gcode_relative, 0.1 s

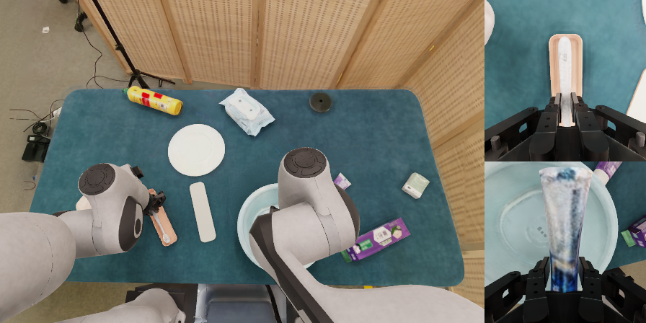R 250 -140 149, -18 -12 -98, -18 -97 15, 35. L 292 284 67, 1 1 -100, 54 -84 -1, 11. Camera 148 -10 871, 37 3 -93, 4 -100 -1

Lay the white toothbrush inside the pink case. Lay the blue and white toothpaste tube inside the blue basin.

T1 G91 G1 X0.3 Y0.1 Z-5.4 A0.0 B0.0 C0.0 S0.2
T2 G91 G1 X0.0 Y0.0 Z0.0 A0.0 B0.0 C0.0 S0.1
